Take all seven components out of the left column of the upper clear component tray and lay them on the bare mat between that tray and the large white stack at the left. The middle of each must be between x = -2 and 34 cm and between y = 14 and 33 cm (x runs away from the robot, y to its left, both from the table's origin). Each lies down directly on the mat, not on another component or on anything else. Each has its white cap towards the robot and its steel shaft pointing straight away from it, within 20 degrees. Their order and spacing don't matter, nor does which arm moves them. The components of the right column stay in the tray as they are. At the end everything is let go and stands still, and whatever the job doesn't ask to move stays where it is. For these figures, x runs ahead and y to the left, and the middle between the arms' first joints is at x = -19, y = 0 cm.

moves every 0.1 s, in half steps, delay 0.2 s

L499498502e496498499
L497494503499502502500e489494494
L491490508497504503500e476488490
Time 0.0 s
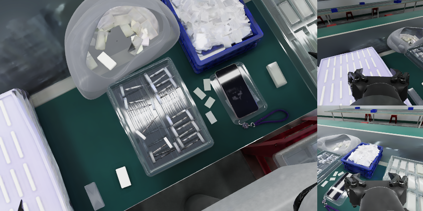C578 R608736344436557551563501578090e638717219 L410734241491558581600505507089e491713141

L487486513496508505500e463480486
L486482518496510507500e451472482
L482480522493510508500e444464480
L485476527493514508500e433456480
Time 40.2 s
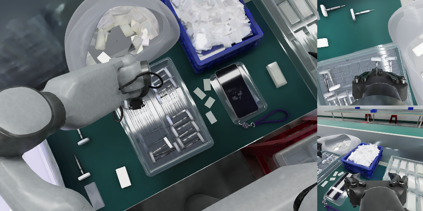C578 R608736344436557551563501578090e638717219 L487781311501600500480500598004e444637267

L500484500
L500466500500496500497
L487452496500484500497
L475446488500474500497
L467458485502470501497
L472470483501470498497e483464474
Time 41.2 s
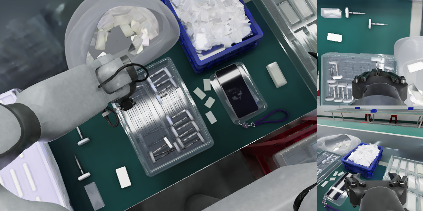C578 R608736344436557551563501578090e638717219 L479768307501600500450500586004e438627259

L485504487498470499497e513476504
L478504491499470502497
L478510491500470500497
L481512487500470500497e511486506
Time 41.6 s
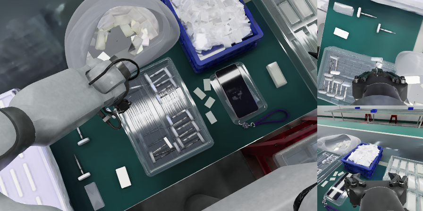C578 R608736344436557551563501578090e638717219 L475768305501600500431500572004e437624257

L485514489500470500497e522478516
L475510492501470503497
L476512490499470502497
L483514488500470500497e505498504
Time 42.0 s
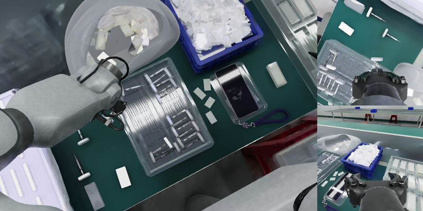C578 R608736344436557551563501578090e638717219 L471770303501600500416500554004e438623257

L484514491500468500497e510494508
L478512491499470502497
L479512493500470500497
L480514491500468500497
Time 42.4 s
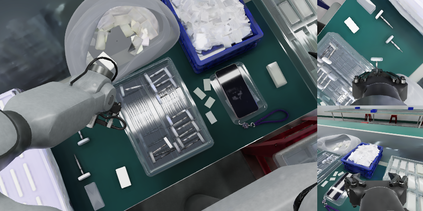C578 R608736344436557551563501578090e638717219 L467772300500600500406500533004e437623257

L480514491500468500497e496504499
L480514491500470500497e498504499
L475512492501470503497
L479512493501468503497
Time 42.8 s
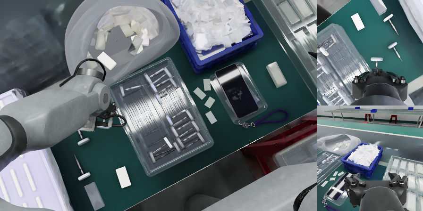C578 R608736344436557551563501578090e638717219 L463774298501600500401501510004e436625255

L483514488500470500497
L482514490500470500497
L480514491500468500497
L482514492500468500497
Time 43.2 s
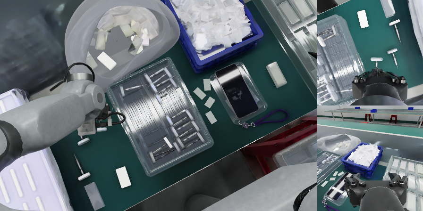C578 R608736344436557551563501578090e638717219 L459777296500600500401500487004e433626254

L482514492500472500497
L483512494500476500497
L487508496500484500497
L490508499502488501497
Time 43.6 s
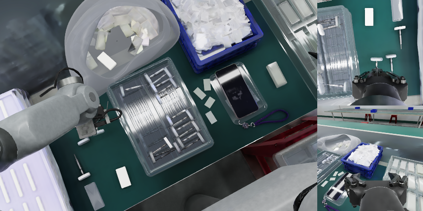C578 R608736344436557551563501578090e638717219 L455779294500600500406500466004e431629251

L490512499502488501497
L493512496500490500497
L492512498499494502497
L494512500
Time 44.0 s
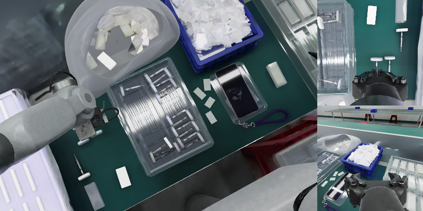C578 R608736344436557551563501578090e638717219 L453781293500600500410500457004e430630250

L497510501
L497510501
L497512501
L500510500
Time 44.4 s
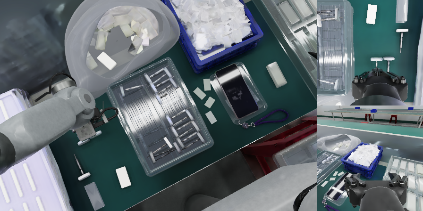C578 R608736344436557551563501578090e638717219 L452782293499600500410499455004e429632250

L500510500
L499512502
L497512501
L497512501
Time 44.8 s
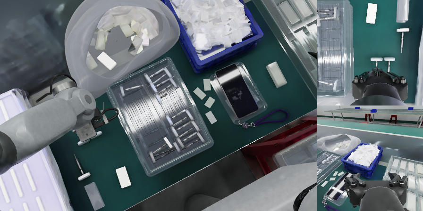C578 R608736344436557551563501578090e638717219 L453784293499600500410499455004e430633251

L499512502
L500512500
L499512502
L497512501
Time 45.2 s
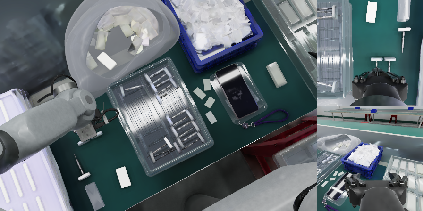C578 R608736344436557551563501578090e638717219 L452786293499600500410499455004e430635252

L497508501
L499504502
hold
hold
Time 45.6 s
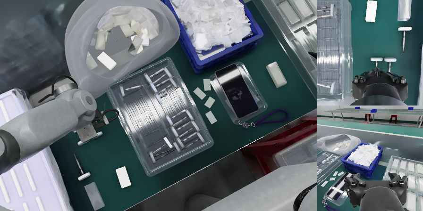C578 R608736344436557551563501578090e638717219 L452788293499600500410499455004e430636252

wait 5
L500500500500498500514
L500500500500498500510
L500482500500508500508
L500466500500516500500
L513452511501524498500
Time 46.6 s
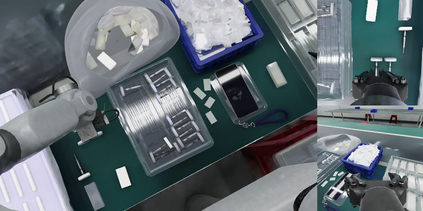C578 R608736344436557551563501578090e638717219 L452787293499600500410499456013e430635252

L525448519499528497500
L539450534500530500500
L548454545502532501500
L555456543500532500500
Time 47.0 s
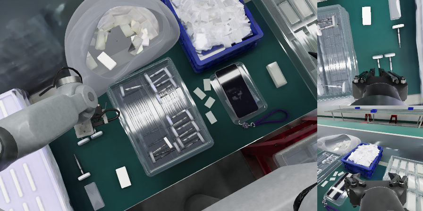C578 R608736344436557551563501578090e638717219 L455778296500600500404500473014e432628253

L551456544500530500500
L542462539500532500500
L531468533500532500500
L522478524500530500500
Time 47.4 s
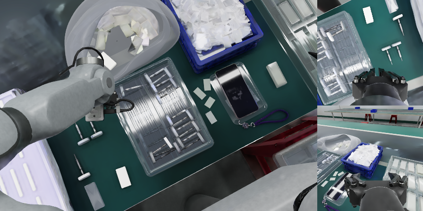C578 R608736344436557551563501578090e638717219 L466770304500600500400500496014e438623258

L517484520502530501500
L518492516500528500500
L522498518500524500500
L516500516500518500500
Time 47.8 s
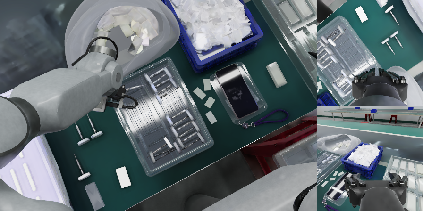C578 R608736344436557551563501578090e638717219 L471766309499600500402499520014e442621260

L515506511498518499500
L516512516500522500500
L515512513500518500500
L514510509500522500500e520502517
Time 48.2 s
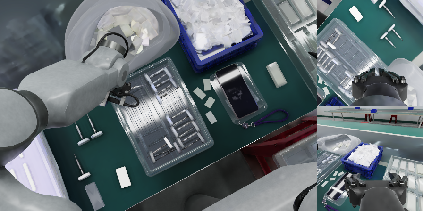C578 R608736344436557551563501578090e638717219 L474767313499600500406499535014e445622263

L513510513500528500500e524500518
L513512513500528500500
L510512514500526500500
L506508506498518499500
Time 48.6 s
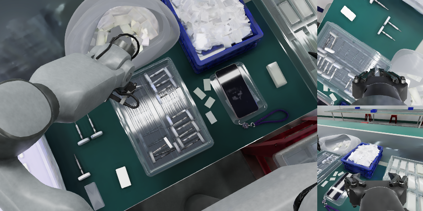C578 R608736344436557551563501578090e638717219 L478769315500600500415500552014e448623266

L506506506500516500500
L506508508500522500500
L509508505500518500500
L504506508500518500500
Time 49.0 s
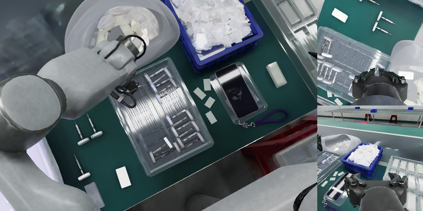C578 R608736344436557551563501578090e638717219 L480771317500600500424500565014e451624269

L506506506500522500500e497512503
L503506505500518500500e492514499
L508506502500518500500
L506504506500522500500
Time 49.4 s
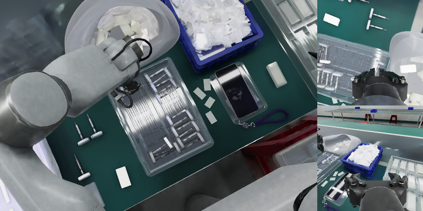C578 R608736344436557551563501578090e638717219 L481772318500600500435500576014e453625270

L505504504500518500500
L501504504500520500500e490512497
L503504503500528500500e489516496
L505504504500516500500
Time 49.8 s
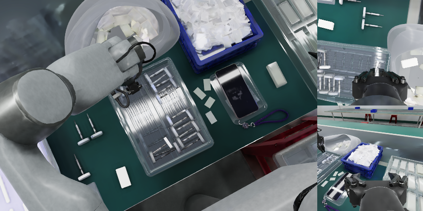C578 R608736344436557551563501578090e638717219 L482773319500600500448500585014e454626271

L505504504500516500500
L505506504500524500500e492514499
L501508503500522500500e485520495
L504508501499516497500
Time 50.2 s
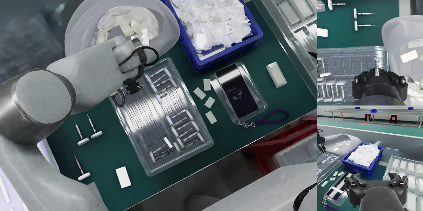C578 R608736344436557551563501578090e638717219 L483774320500600500463499593014e453628271

L504508501499512497500
L499508502500508500500e483522494
L498506499e480520491
L504502499
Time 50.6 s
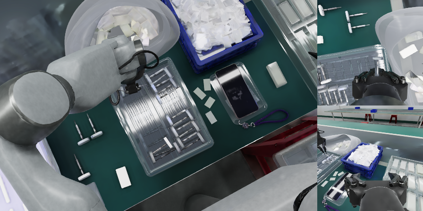C578 R608736344436557551563501578090e638717219 L483776321500600500474500597014e452631271

hold
hold
hold
L497504501
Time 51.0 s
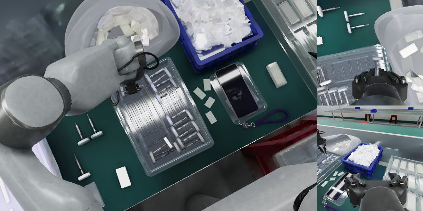C578 R608736344436557551563501578090e638717219 L484776321500600500475500597014e450633270

L499506504
L498508506
L498508506e483524493
L499510504e480528491
L502510501
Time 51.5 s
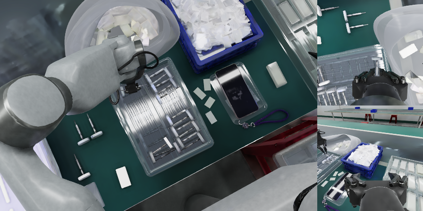C578 R608736344436557551563501578090e638717219 L483777321500600500475500597014e450634271

L502504501
L498506499
L500508500e489518494
L500506500e486518491
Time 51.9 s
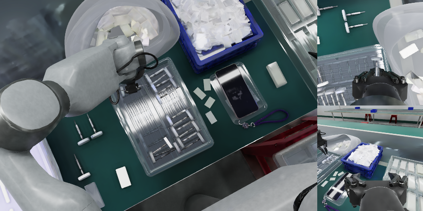C578 R608736344436557551563501578090e638717219 L483779322500600500475500597014e447638270

L502506501
L500508500
L498506499
L500506500
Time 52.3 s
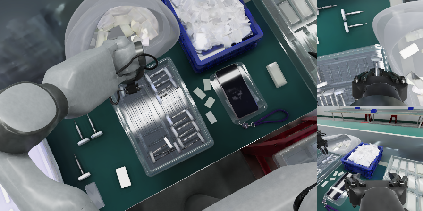C578 R608736344436557551563501578090e638717219 L483780322500600500475500597014e446640269

L499506502
L500508500e493516496
L500508500e491516495
L500500500
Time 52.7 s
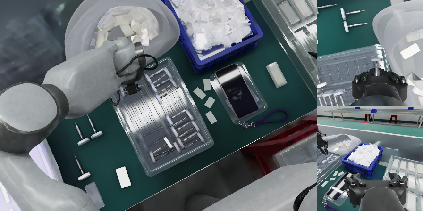C578 R608736344436557551563501578090e638717219 L483781322500600500475500597014e446641269

hold
hold
hold
L500500500500500500487
L500500500500500500486
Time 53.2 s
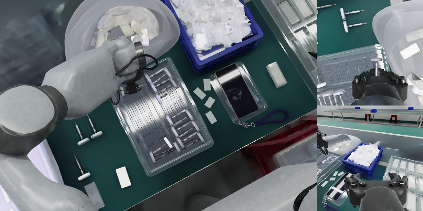C578 R608736344436557551563501578090e638717219 L483781322500600500474500597013e445643268

L500500500500500500493
hold
hold
hold
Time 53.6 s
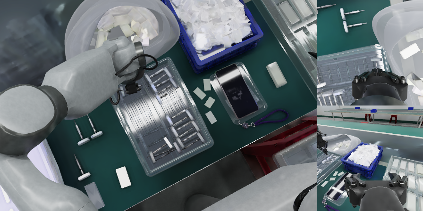C578 R608736344436557551563501578090e638717219 L483781322500600500475500597004e445642268

L500482500
L500466500500496500497
L495456496500482500497
L492456491500470500497
L485462482500466500497
L482468477501466498497e480464477
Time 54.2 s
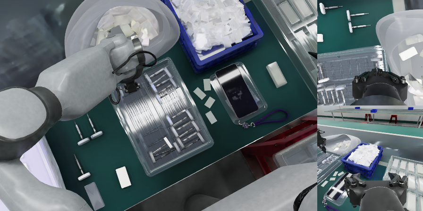C578 R608736344436557551563501578090e638717219 L482775321500600500466500594004e443639266

L484478478501466498497e492462485
L480484483501466503497
L483492480499466502497
L490496480498466499497e495484490
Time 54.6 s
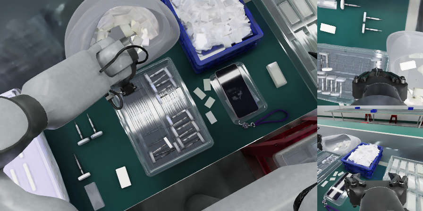C578 R608736344436557551563501578090e638717219 L478770317500600500442500581004e438634261

L492502480499466497497e504478499
L482502486501468503497
L482508484499466502497
L489512482498466499497e508486502
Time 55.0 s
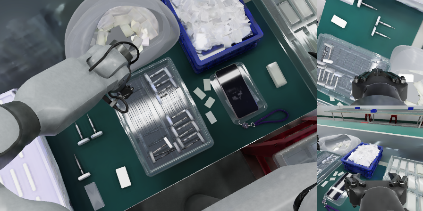C578 R608736344436557551563501578090e638717219 L475769313500600500423500564004e436632259

L491512482501466498497e517472512
L482508486501468503497
L482510484499466502497
L486512485500466500497e511488506
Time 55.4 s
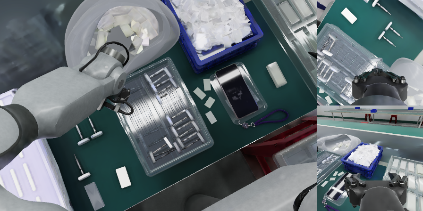C578 R608736344436557551563501578090e638717219 L473772310501600500409500541004e436631259

L488512484500466500497e514484509
L482510486499468502496
L484510484500466500496
L487512483500464500496
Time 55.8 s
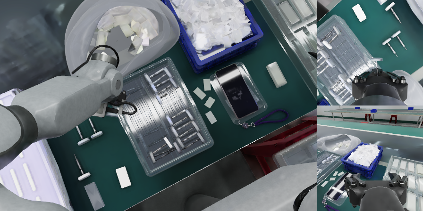C578 R608736344436557551563501578090e638717219 L470774307500600500401500517004e437630259

L489514482500466500496e495504496
L488514484500466500496e495506496
L485512482497466501496
L487512483500466500496
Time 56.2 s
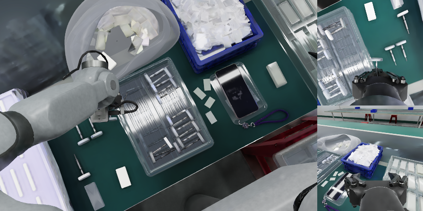C578 R608736344436557551563501578090e638717219 L467777304500600501400500490004e435631257

L489512488500470500496
L492512485500474500496
L494506494501484498496
L494508492501488498496
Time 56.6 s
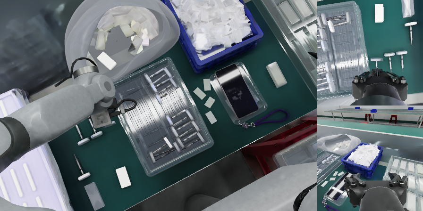C578 R608736344436557551563501578090e638717219 L464779300499600500406499467004e433633255

L496510494500486500496
L496510492500488500496
L496508499500492500496
L498510499
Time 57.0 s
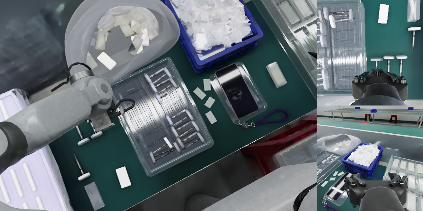C578 R608736344436557551563501578090e638717219 L463781298500600500409500458004e431635254

L497508501
L499508502
L499510502
L499508502
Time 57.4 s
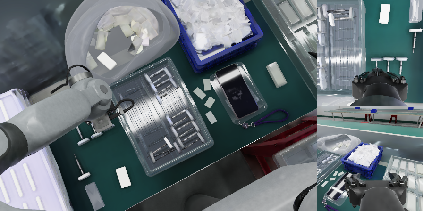C578 R608736344436557551563501578090e638717219 L462783298500600500411499455004e431636254

L499508502
L499508502
L499510502
L499510502
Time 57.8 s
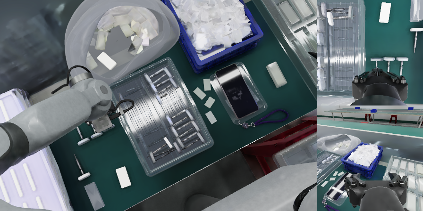C578 R608736344436557551563501578090e638717219 L462784298500600500411500455004e431638254

L499510502
L499510502
L499510504
L499510504
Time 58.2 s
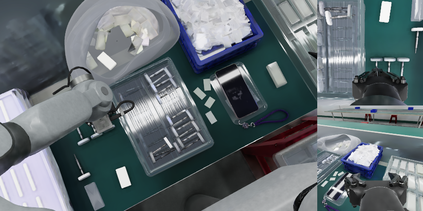C578 R608736344436557551563501578090e638717219 L462786298500600500411500455004e431639255

L499506502
hold
hold
hold
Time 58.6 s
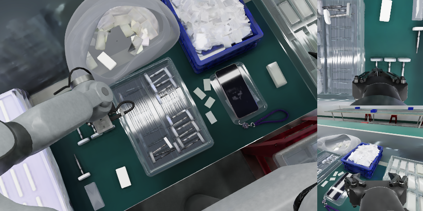C578 R608736344436557551563501578090e638717219 L462788298500600500411499455004e432640255

L499500502500500500514
L499500502500500500510
L499482502500492500508
L502466501500486500500
L506446502502480501500
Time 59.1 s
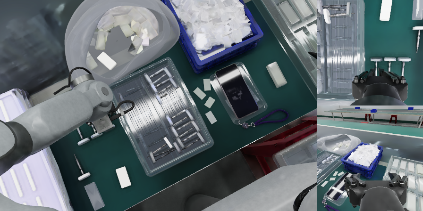C578 R608736344436557551563501578090e638717219 L462787298499600499411499454013e432639255

L511434497503476499500
L540434486501474498500
L566440473500474500500
L583446464501478498500
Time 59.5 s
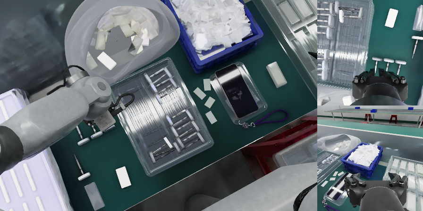C578 R608736344436557551563501578090e638717219 L463777297499600500420499440014e430634251

L582446461501478498500
L574450465501476498500
L569454470501476498500e513478506
L554462476498476499500e510484508
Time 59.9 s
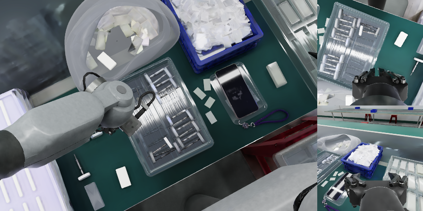C578 R608736344436557551563501578090e638717219 L478766290499600500434500425014e430629250

L544468483500478500500
L532480487500476500500
L528488486501476498500
L525498487501478498500
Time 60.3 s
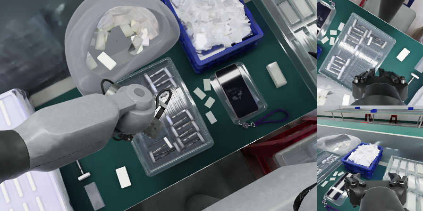C578 R608736344436557551563501578090e638717219 L488759286499600500449499414014e431627251

L528506486499482497500e510506516
L530510486498484499500e516504522
L515504492499492502500
L516510490500492500500
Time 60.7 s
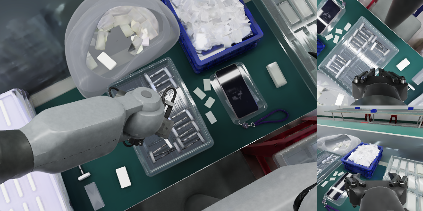C578 R608736344436557551563501578090e638717219 L493759283500600500463500407014e432629252

L518516491501486498500
L523520487499484497500e516508522
L517514493500488500500e522492522
L509512497501488503500
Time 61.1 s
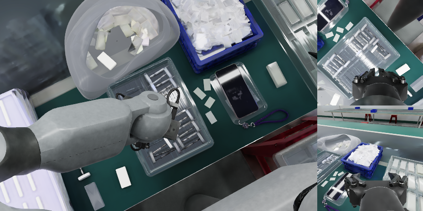C578 R608736344436557551563501578090e638717219 L496762281500600500472500404014e433632255

L513516494500482500500
L513516492498484499500
L508512496499482502500e548466534
L509514497501476503500e551466536
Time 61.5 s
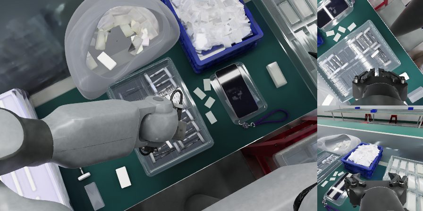C578 R608736344436557551563501578090e638717219 L500766280501600499483500401014e439631260

L508514496501476503500
L508514496500478500500
L507510498500486500500e526488517
L506510496500486500500e526490517
